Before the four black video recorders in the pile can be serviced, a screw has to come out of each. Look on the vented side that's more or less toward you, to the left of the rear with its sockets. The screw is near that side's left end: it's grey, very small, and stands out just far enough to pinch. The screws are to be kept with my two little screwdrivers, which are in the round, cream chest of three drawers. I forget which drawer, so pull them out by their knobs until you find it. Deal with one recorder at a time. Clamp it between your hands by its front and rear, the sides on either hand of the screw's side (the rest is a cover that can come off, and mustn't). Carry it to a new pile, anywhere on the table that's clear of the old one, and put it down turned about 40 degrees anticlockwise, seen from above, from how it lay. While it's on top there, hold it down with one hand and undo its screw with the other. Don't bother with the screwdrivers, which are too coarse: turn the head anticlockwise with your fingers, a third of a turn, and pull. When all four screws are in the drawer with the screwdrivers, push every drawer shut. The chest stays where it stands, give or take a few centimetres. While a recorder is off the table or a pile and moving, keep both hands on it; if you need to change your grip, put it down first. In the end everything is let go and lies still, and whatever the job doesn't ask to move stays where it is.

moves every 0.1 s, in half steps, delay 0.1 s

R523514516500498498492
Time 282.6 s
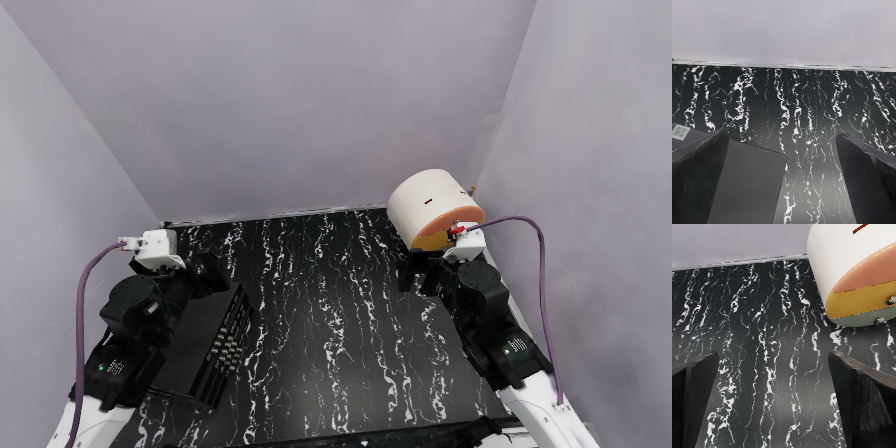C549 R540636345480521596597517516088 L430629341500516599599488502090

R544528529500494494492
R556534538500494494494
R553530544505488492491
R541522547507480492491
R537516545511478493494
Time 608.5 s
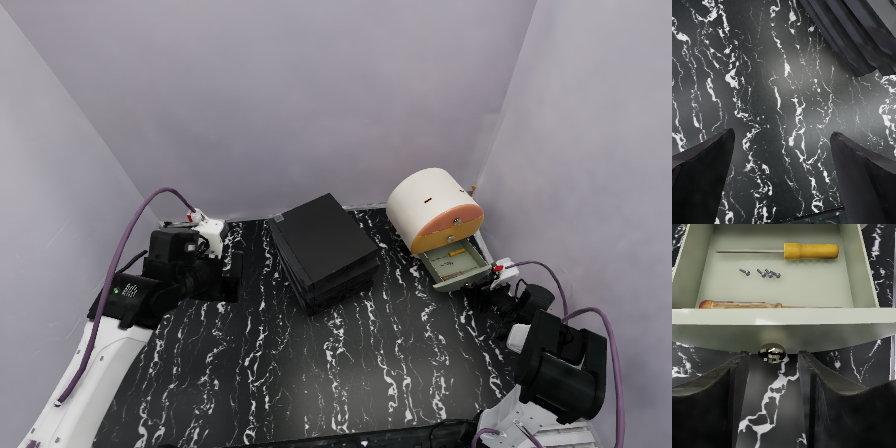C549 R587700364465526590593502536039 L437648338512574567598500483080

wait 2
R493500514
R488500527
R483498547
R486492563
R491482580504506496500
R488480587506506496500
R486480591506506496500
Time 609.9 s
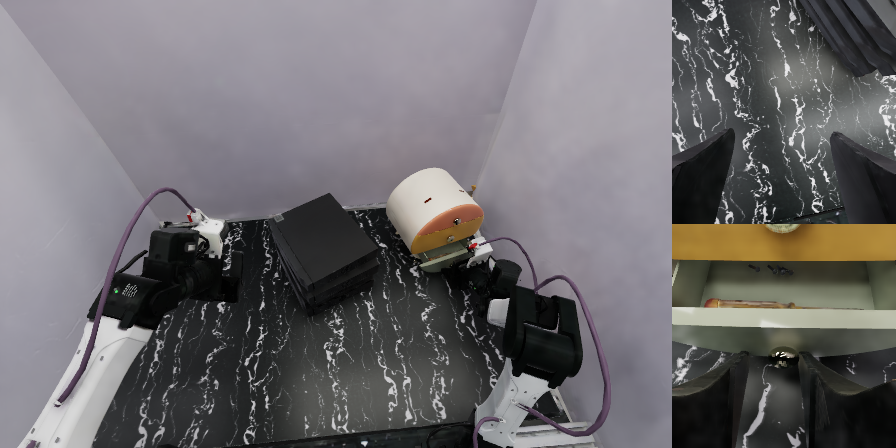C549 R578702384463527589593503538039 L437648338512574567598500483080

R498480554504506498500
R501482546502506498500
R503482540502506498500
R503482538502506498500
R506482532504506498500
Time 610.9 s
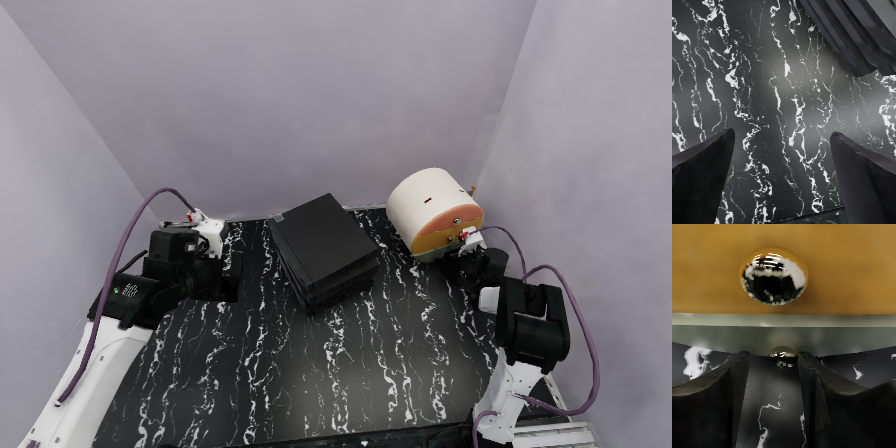C549 R575702392463528589593503537039 L437648338512574567598500483080

R508480523504506496500
R511480521504504496500
R511478521504504496500
R509478521504504498500
R509480519504504496500
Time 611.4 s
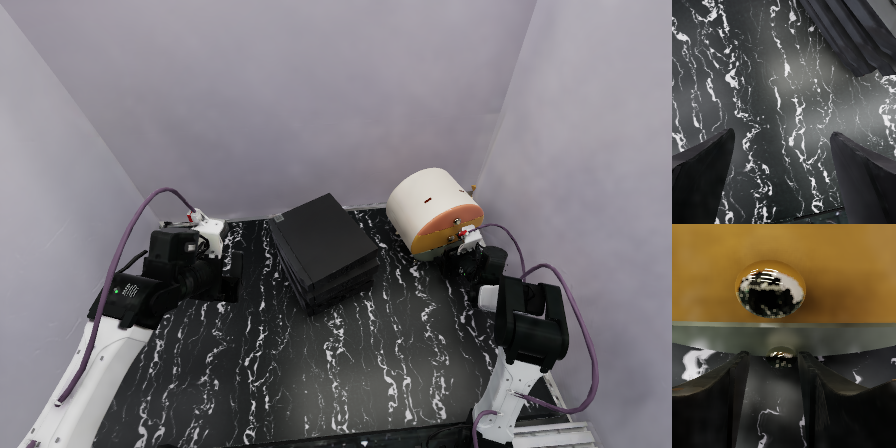C549 R576701393464528589593503536039 L437648338512574567598500483080

R505486512
R503488510
R503488508
R502488506
R502490504
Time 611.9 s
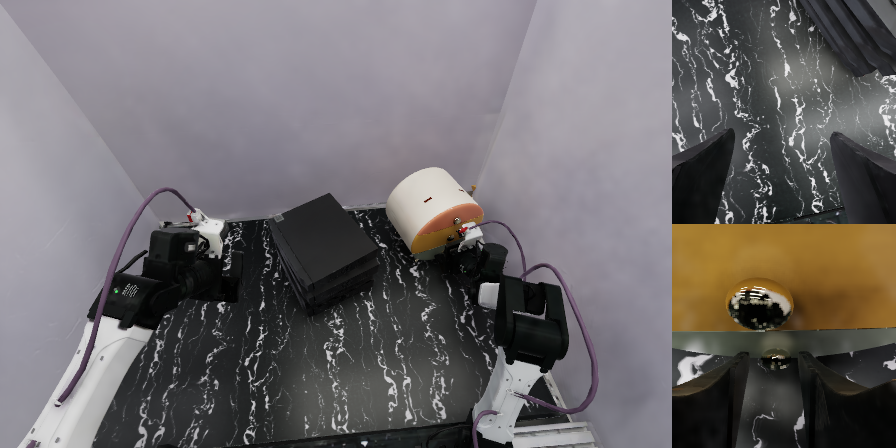C549 R576701394466528589594503535039 L437648338512574567598500483080

R502490504
R502492504
R500490504
R500492504
R502492504
R500492504
R500492504
R502492502
R500494502
R500496500
hold
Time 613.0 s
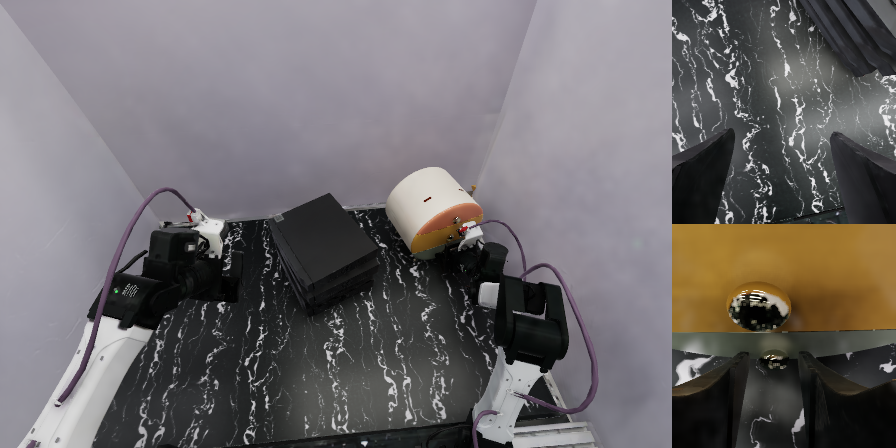C549 R577700395466527590594501535039 L437648338512574567598500483080

hold
hold
hold
hold
R510480469500500502515
R522460439500500502515
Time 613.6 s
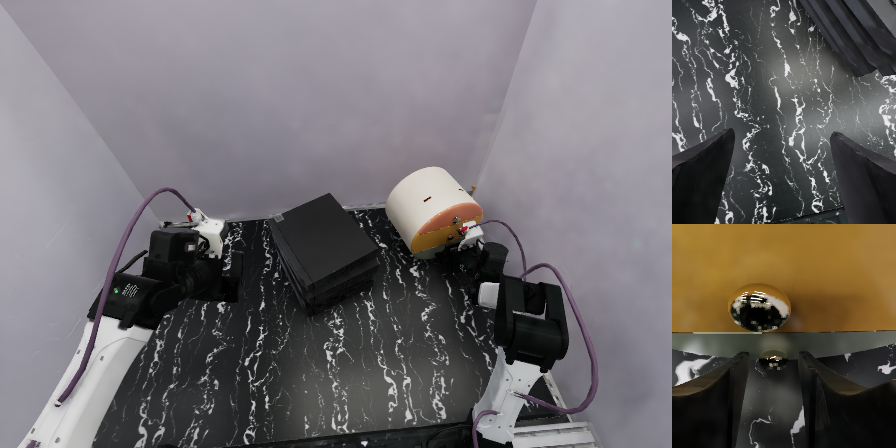C549 R577699395466526590594500535048 L437648338512574567598500483080

R530444410500498502524
R536438386496498502514
R540454378490498503522
R531480372481496507514
R513520399475494510510
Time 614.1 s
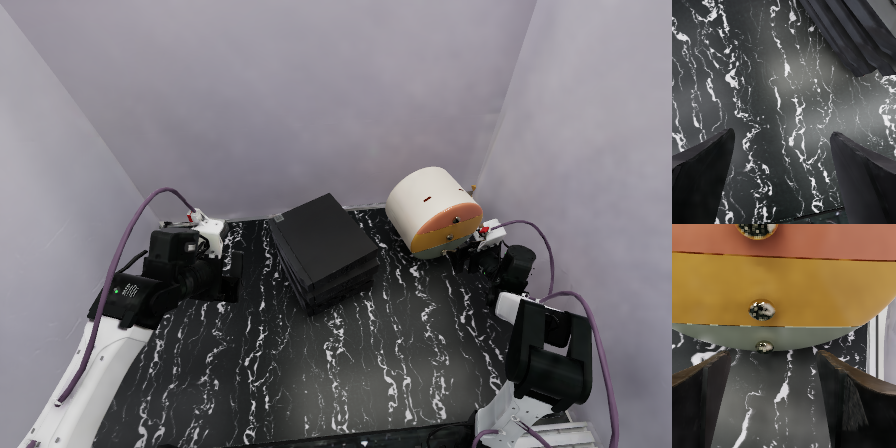C549 R585677381468517593594491533079 L437648338512574567598500483080

R497548426471494512500
R485568451471494514500
R485576459469496516500
R487570461473498514500
R488566463473498514500
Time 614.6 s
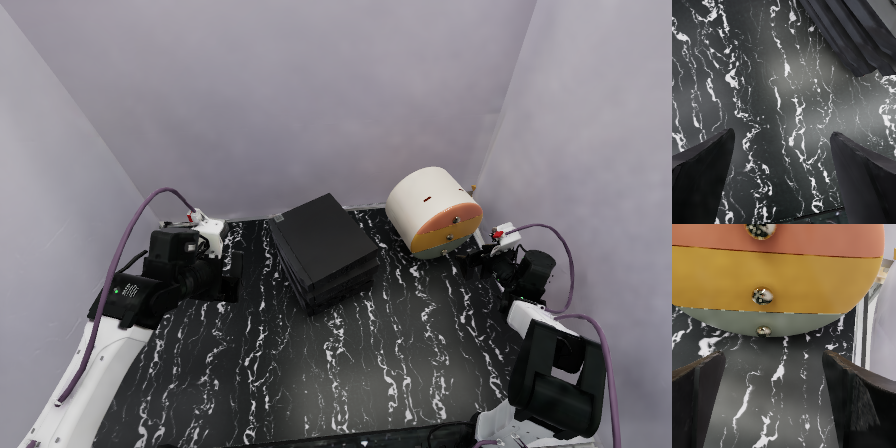C549 R586677377467519593593493535079 L437648338512574567598500483080

R488560467475498512500
R492540477483498509500
R497522486490500505500
R501512492
R504502498
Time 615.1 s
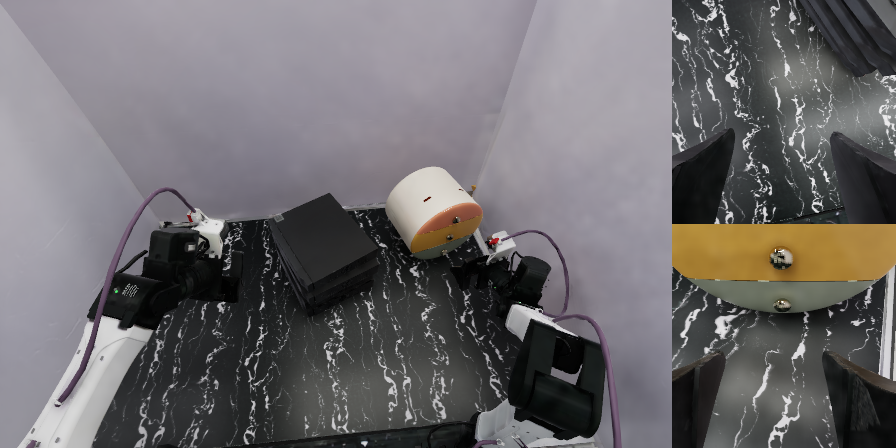C549 R584685373464527590593502536079 L437648338512574567598500483080

R504498500
R504496502
R502494502
R502496502
R500496502
R500494502
R500496502
R500496502
R502496502
R500496502
R500496502
R500496502
R500496502
R500496502
R500496502
hold
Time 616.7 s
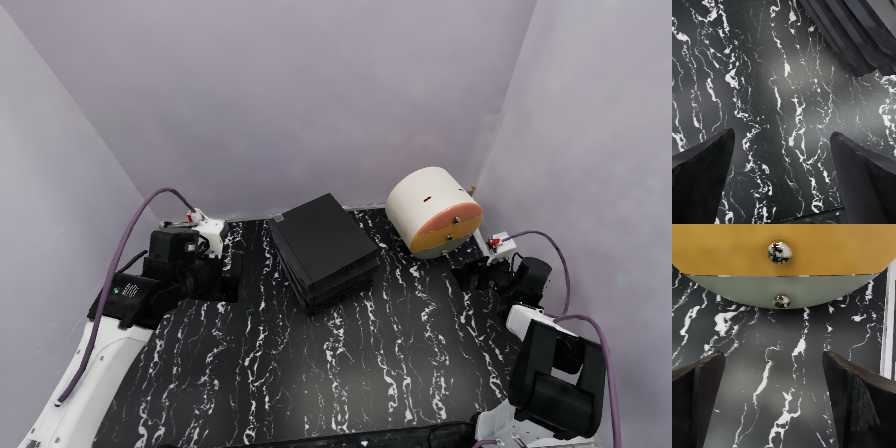C549 R584685373465527590593502536079 L437648338512574567598500483080

hold
hold
hold
hold
hold
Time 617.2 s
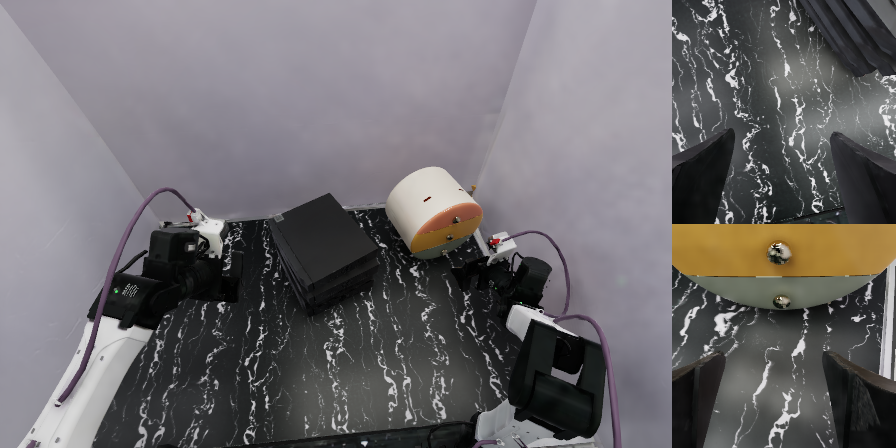C549 R584685373465526590593502536079 L437648338512574567598500483080

done
